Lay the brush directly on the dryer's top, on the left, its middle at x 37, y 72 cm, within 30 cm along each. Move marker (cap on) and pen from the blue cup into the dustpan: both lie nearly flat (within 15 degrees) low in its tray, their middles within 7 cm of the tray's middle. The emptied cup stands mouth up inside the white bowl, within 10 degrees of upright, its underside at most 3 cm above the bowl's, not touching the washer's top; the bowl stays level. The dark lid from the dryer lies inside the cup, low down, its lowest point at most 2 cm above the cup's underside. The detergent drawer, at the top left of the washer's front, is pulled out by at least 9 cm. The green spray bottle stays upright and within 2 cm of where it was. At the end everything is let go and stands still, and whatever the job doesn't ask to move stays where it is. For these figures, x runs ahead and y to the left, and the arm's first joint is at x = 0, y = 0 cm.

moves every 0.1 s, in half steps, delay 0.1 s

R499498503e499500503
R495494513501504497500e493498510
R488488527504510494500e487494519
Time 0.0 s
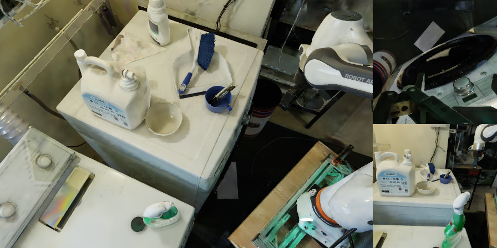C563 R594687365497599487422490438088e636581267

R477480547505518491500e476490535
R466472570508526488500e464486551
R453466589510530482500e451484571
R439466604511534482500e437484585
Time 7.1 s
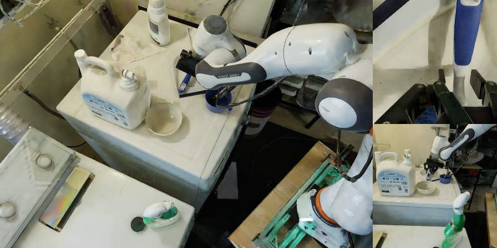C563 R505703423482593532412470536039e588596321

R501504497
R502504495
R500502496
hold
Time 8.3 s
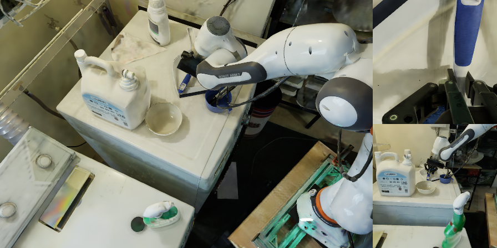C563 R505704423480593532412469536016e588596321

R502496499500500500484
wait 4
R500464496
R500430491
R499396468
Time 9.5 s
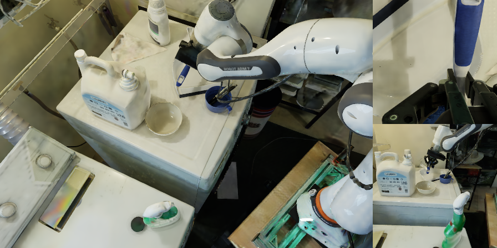C563 R503681414478592533412467533016e594589311

R508460444496504495490
R511494475498506496490
R511510495498506496490
R507514501498506496490
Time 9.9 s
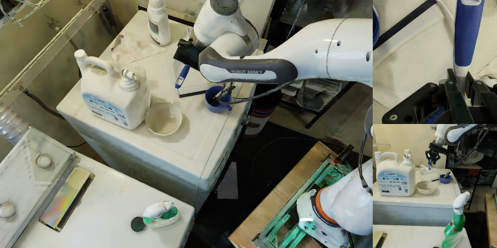C563 R503675407478592532411468533016e598585305

R504508505499506498490
R502504505
R500502504
R499502503
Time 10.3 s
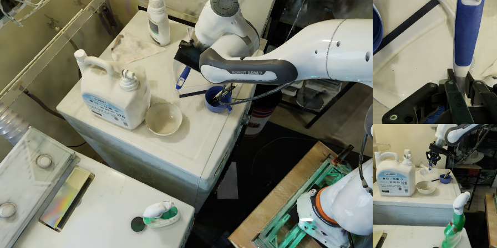C563 R504676407479592532412468535016e598585305

R497502503
R497502503
R497500503
R498500505
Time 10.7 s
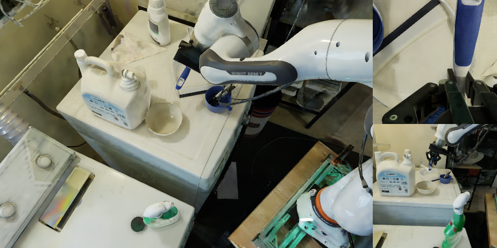C563 R504676407480592532412468535016e598585305

R497498503
R497498503
R495498504
R497498503
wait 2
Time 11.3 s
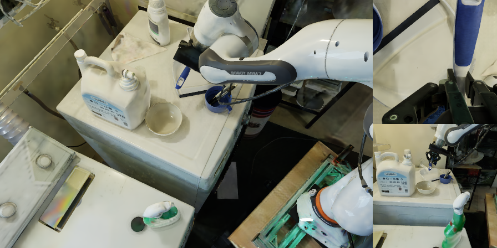C563 R503676407480592532412468535016e598585305

hold
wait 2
R491496471497500499490
R483492442
R476486417497500497490
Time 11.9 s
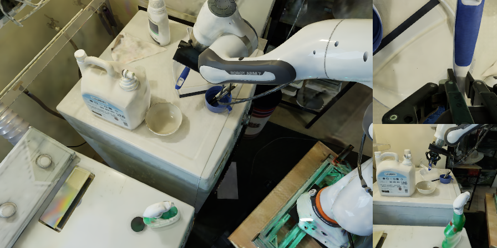C563 R502676406480593532412469535016e597585305

R484484426
R490480419
R496482414497502499490
R497484401
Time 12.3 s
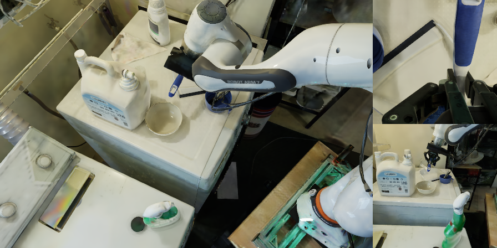C563 R497674396481593530411471535016e598584302

R503488415
R503486413497502499490
R503486409
R500486402496502500490
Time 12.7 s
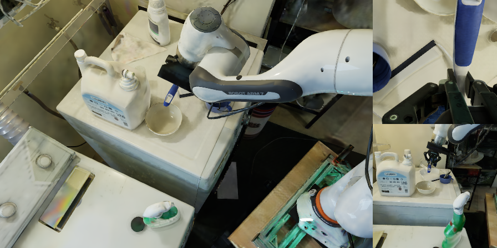C563 R493672384482594529411472536016e599583298

R504490417
R503490415
R502490411497502499490
R500490402
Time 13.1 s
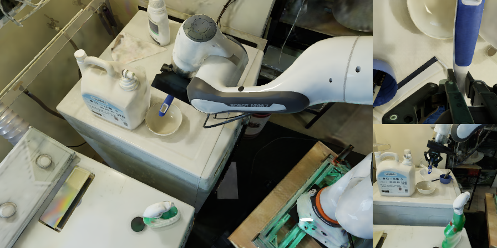C563 R490671373482595527411473537016e601582294

R503492420
R501494419497500499490
R499496415
R493498407497502497490
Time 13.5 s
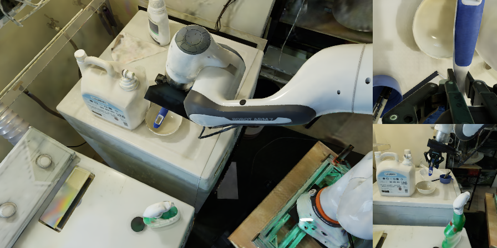C563 R486669361483595525411474537016e602581291

R498498422
R493500422
R489502422497502499490
R481504414
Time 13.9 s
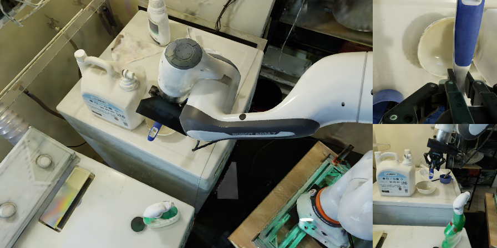C563 R483669350484596524411475538016e601581289

R487504431
R482506431497500499490
R475510430
R466514423497502497490
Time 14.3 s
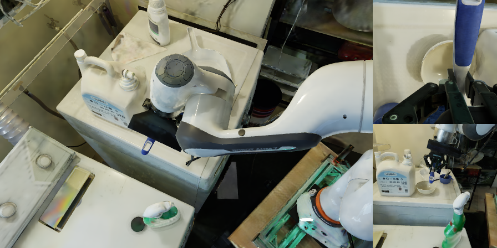C563 R479670339484596522411476538016e600581288

R469514437
R461520438
R457526438
R449530431497500497490
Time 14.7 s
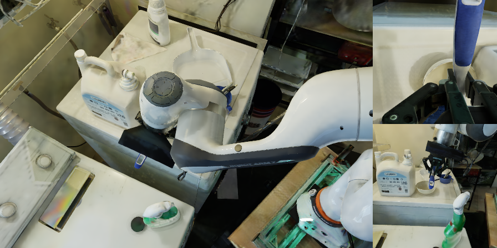C563 R474672329485596522411477539016e598582288

R458524442
R454528442
R449530444496500500490
R443536436
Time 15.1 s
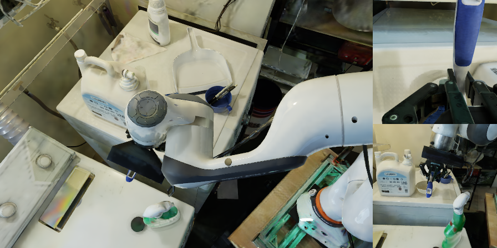C563 R468676320485597521410478539016e592584289

R452530447
R449534446
R445536446497502497490
R437542438
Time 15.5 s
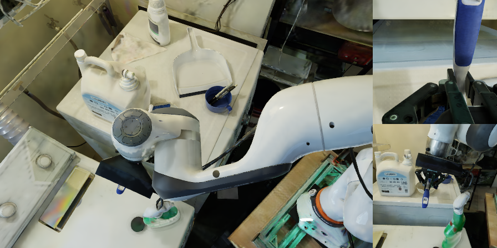C563 R461680313485597520410479539016e586587291

R448534449
R444538448
R441540447496500500490
R435542439
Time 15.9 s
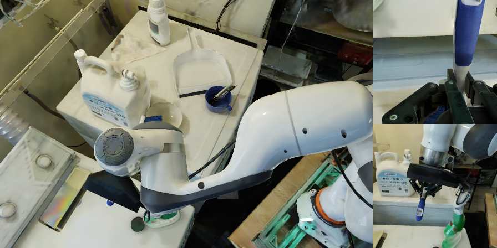C563 R453686306486597519411479540016e578591292

R447534449
R446536448495500498490
R440538446
R434540440
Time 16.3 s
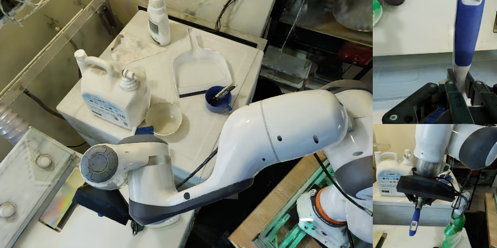C563 R446692299487597518410481540016e570596292

R444534448
R443536447496500500490
R439538446
R432540441496500500490
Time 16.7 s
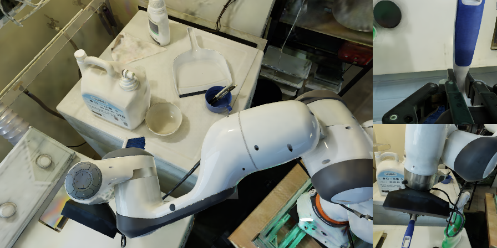C563 R439697291487598517410481540016e563603292

R443532451
R441536447
R439538446496500500490
R431544439
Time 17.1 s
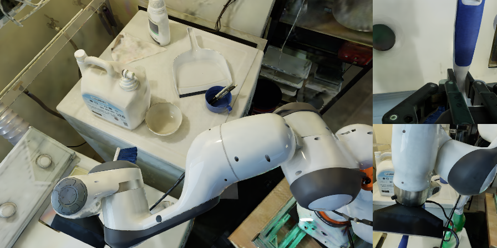C563 R432703284488598516410482540016e556611289

R443534451
R445544450
R445550450
R442556445496500500490
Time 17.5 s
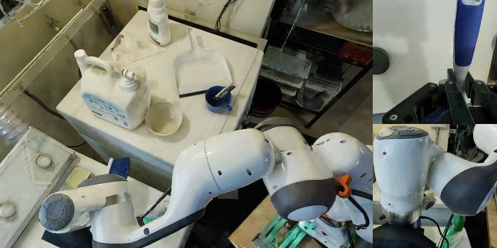C563 R425710278489598515410483540016e549621286

R453542455
R460544459
R465542465
R469540470
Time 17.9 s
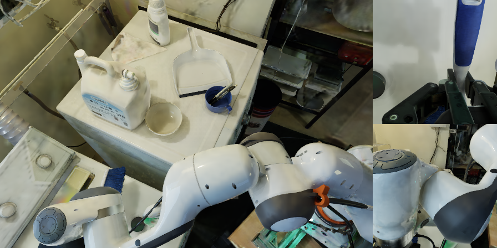C563 R421718272490598514410485541016e544631283

R473536470
R477528473
R478522475
R482510480
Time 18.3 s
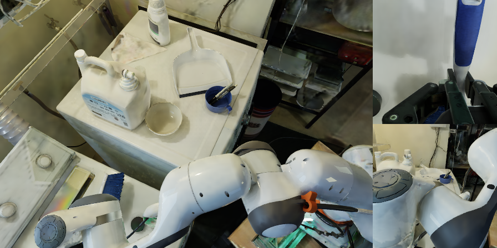C563 R419724269490598514410485541016e542637280

R484508485
R488508488
R489510490
R490512492
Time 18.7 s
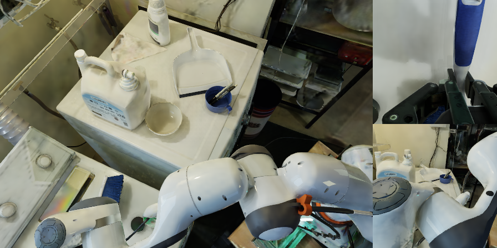C563 R418726269490598514410485541016e542640280

R491510489
R491508489
R491508489
R491508489
R491508489
R491508489
R491508489
R491508489
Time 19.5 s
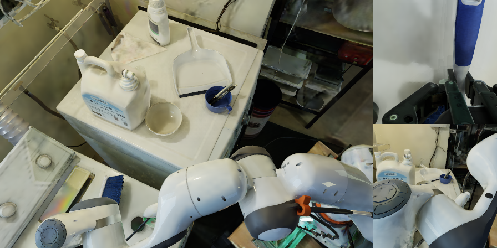C563 R418727268490598515410485541016e541641279

R491506491
R491504491
R494502492
R495500494
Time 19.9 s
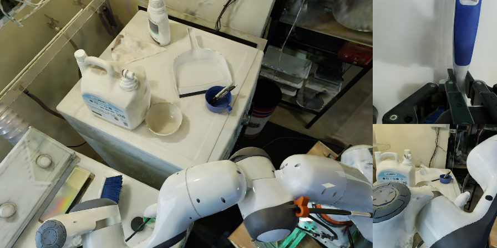C563 R417728268489598514410484541016e541642279

R496500495
R497498497
R498498496
hold
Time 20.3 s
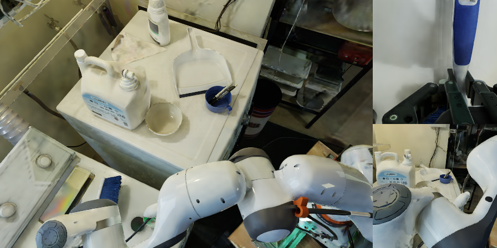C563 R417728267488598514410484540016e541642279

hold
hold
hold
R503498501
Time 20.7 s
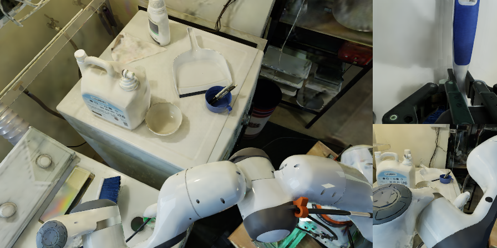C563 R416728267488598514410483540016e541642279

R503498501
R505498502500500500519
R505498502500500500519
R508498503500500500530
R511500504501500497522
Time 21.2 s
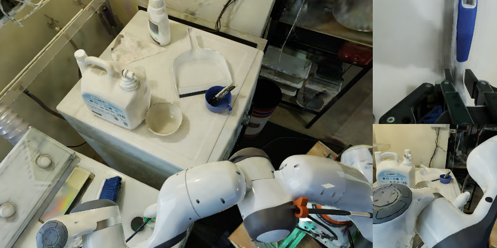C563 R416728267487598513410483541033e541642279

R511500506501500497512
R511498506
R510498507
R510498507
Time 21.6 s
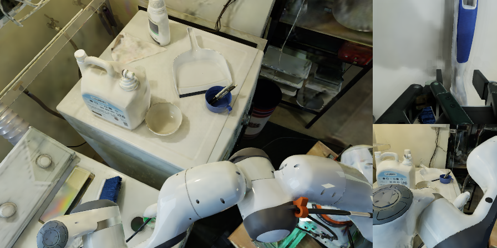C563 R416729267487598513410483541046e541642279

R510496507
R507494506
R506492504
R505492502
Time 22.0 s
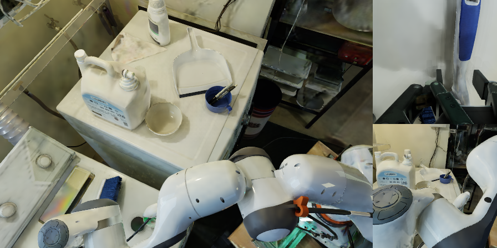C563 R417729267488598513410483541046e541641279

R504494500
R502462499
R500428500
R505400506
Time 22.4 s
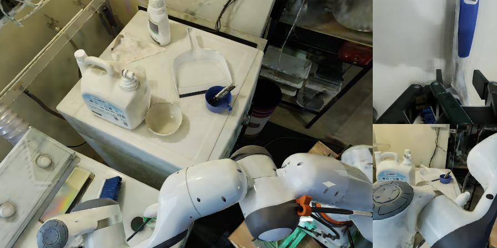C563 R416725267487598514410482541046e542638280

R516386510500498496500
R543396531499480492500
R566414554499462487500
R581436569498456486500
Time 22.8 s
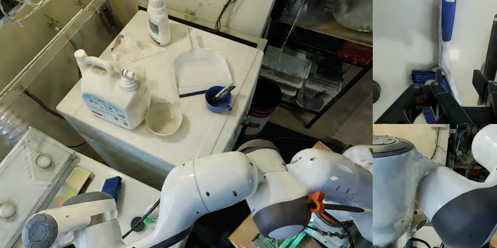C563 R418708271486598513408482535046e546629282

R585450571498454486500
R577460560498458490500
R574462552499458492492
R571462549497458493492
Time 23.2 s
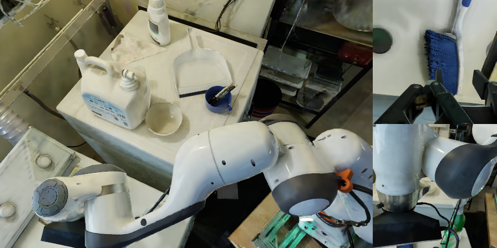C563 R429701282490599510402489517044e553615290

R567462547497458493494
R565462552498460495500
R565464556498460495500
R566466558498462495500
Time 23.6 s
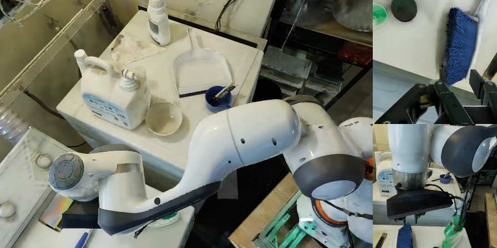C563 R439695291493599507400493498037e561606295

R550474543497470497500
R548476544497470499500
R549476546497470499500
R555476554497468497500
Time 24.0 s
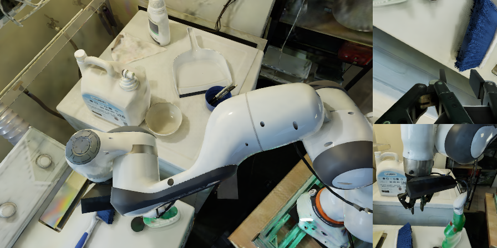C563 R448692299495600506401496485037e569599298

R545476546497474499500
R546476549497470499500
R549476550497466499500
R546478548497466499500
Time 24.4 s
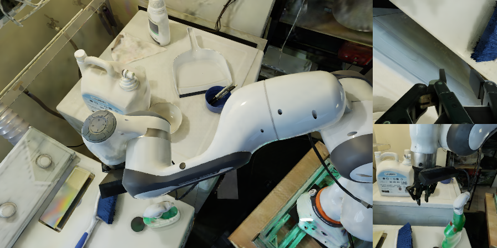C563 R457690308497600504404499473037e575594299

R547478551497458497500
R547478551496450495500
R551480556495444494500
R555480559495442494500
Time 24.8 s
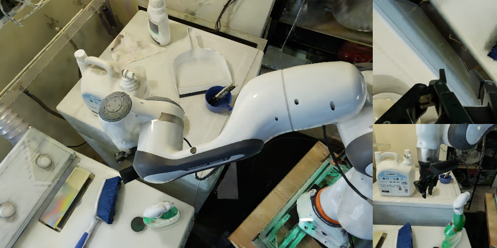C563 R465688317499600503412501453037e581591300

R558478561494442492500
R563478562495442489500
R545478541497456493500
R544478539497456493500
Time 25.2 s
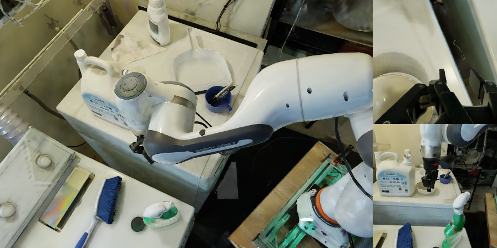C563 R475687327503600502426503433037e586588301

R548480542494454492500
R538480536495460494500
R543480546495460494500
R549480550495456494500
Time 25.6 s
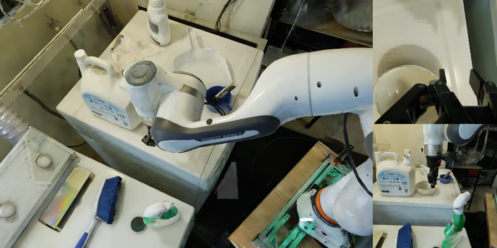C563 R482686334506600501440505420037e589587300

R541480543497460493500
R546480548497460493500
R548480553497456493500
R544480548495460494500
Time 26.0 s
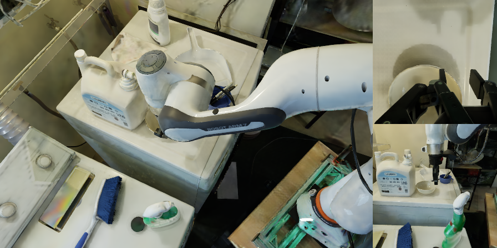C563 R490686341509600502456506410037e592586300

R549480555497458493500
R551480560497456493500
R546480554497460493500
R549480559497458493500
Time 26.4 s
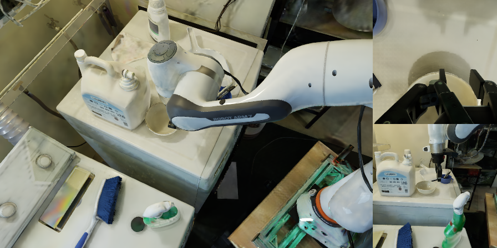C563 R498686350513599502474506404037e595584300

R552480562497456493500
R545482556497460493500
R549482561499458492500
R552480567499454492500
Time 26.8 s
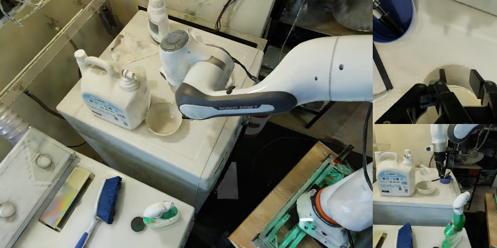C563 R507685358515599503491504400037e597584300

R548480562499458492500
R550480567500456491500
R554480570500454491500
R547482565501458493500
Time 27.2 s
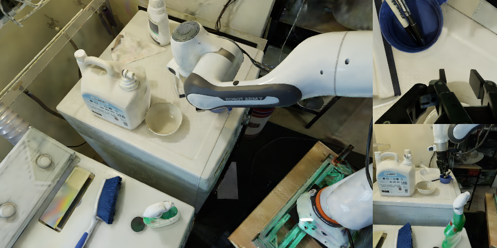C563 R515685366517598504511502401037e599583299

R548480568501456493500
R546482569501456493500
R541482567503458492500
R524484553503468497500
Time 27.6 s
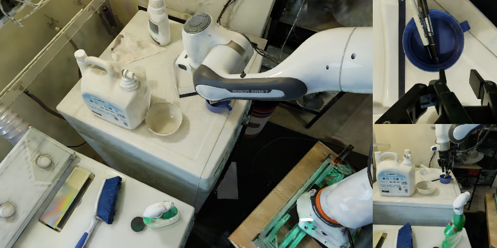C563 R525684374520598506528500404037e601582299

R515484548503472497500
R509484544504474498500
R509484544505474498500
R506486543504476500500
